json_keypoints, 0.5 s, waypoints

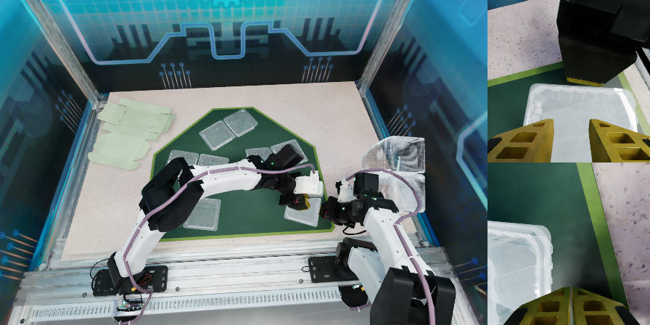R 167 -280 21, 36 32 -88, -25 -88 -42, 0. L 193 -221 64, -20 -71 -68, -96 28 -1, 25. Camera -136 -6 824, 53 -3 -85, -6 -100 0
{"right": {"points": [123.9, -317.6, 126.1, 169.1, -270.8, 24.8, 164.1, -288.3, 16.5]}, "left": {"points": [216.9, -136.9, 145.4, 171.3, -215.2, 63.5, 214.7, -227.8, 63.9]}}

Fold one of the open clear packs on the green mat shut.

{"right": {"points": [122.0, -324.9, 174.9, 164.4, -287.3, 68.7, 159.2, -305.4, 62.0]}, "left": {"points": [217.7, -111.5, 180.8, 178.5, -188.7, 94.7, 222.9, -197.5, 94.3]}}
